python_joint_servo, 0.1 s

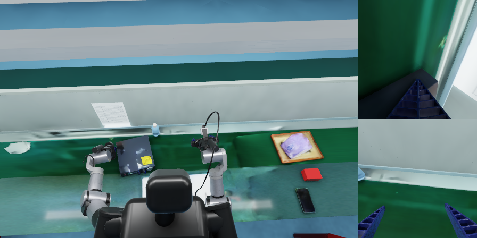R joints -27 -11 -8 -115 -13 81 -93, 533 -225 218, 79 11 -60, 15 -99 1, 103. L joints -36 36 -3 -56 44 47 0, 571 374 44, 61 -2 -79, 78 16 60, 0. Camera -139 -49 1429, 56 -2 -83, -5 -100 0
right.servo_j([-0.475, -0.184, -0.144, -2.003, -0.236, 1.414, -1.619])
right.gripper.move(0.103)
left.servo_j([-0.621, 0.621, -0.059, -0.975, 0.772, 0.819, 0.008])
left.gripper.move(0.000)

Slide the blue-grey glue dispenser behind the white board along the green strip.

left.servo_j([-0.594, 0.581, -0.059, -0.931, 0.769, 0.697, 0.046])
